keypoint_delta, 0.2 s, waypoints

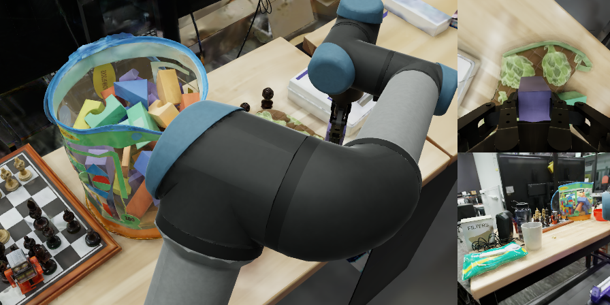R 227 769 714, 1 100 -7, -25 -6 -97, 31. Camera 892, 0 76 65, 100 0 0

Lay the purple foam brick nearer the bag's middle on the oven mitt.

R502507499491498469506501528
